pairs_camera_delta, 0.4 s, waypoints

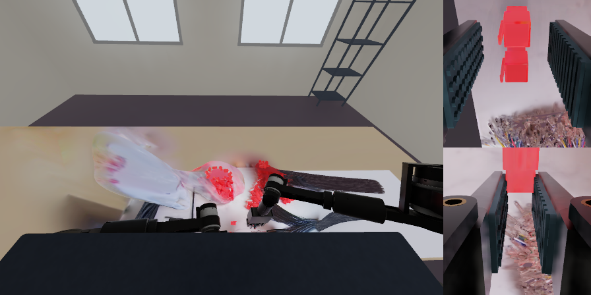R 168 425 778, -4 70 72, 100 1 4, 14. L 54 499 682, 25 66 71, -5 -72 69, 36. Base. Camera 893, 2 -70 -72

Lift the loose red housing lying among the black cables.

R: position x=-11 y=-3 z=-9 rotation rx=+1.1 ry=-13.7 rz=-4.8 grip=-3 | L: position x=-4 y=-13 z=-5 rotation rx=-0.1 ry=+4.2 rz=-4.1 grip=+2 | base forward=+0 left=+0 turn_left=+0.0
